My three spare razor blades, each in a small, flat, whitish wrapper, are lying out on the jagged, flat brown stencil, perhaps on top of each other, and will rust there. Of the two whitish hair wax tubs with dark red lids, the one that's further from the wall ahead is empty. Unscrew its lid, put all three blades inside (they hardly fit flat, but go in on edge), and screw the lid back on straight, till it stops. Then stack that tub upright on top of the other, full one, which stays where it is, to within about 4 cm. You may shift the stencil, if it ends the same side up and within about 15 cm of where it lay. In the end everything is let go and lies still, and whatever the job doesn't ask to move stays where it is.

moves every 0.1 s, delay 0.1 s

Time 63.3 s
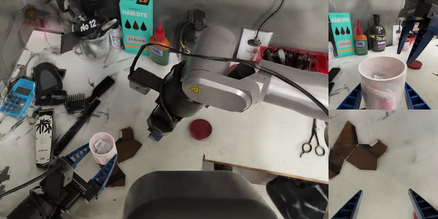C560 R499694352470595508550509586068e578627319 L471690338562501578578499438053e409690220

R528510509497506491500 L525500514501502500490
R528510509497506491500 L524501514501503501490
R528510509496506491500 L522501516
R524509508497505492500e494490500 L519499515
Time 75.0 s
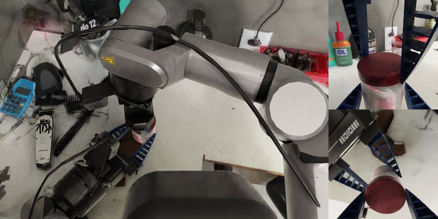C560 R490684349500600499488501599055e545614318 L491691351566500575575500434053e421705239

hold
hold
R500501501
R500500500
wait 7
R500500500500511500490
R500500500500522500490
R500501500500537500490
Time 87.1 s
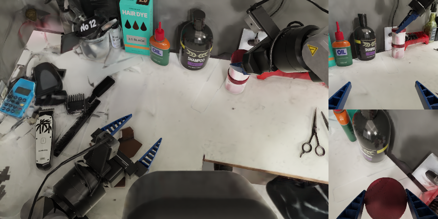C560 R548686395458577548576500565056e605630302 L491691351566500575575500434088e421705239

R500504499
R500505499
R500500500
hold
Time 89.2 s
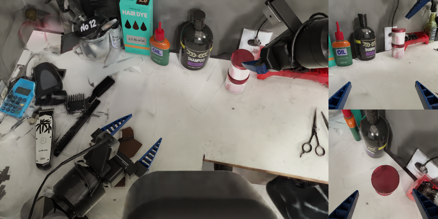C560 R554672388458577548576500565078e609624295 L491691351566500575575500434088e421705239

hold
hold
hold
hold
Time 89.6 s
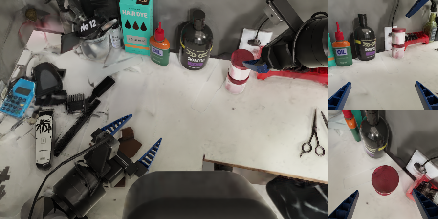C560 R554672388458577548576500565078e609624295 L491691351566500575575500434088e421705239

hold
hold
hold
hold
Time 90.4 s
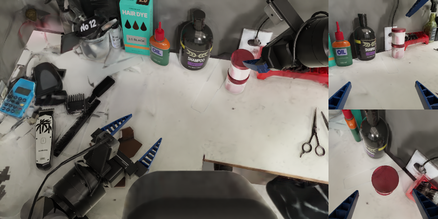C560 R554671388458577548576500565078e609624295 L491691351566500575575500434088e421705239

done
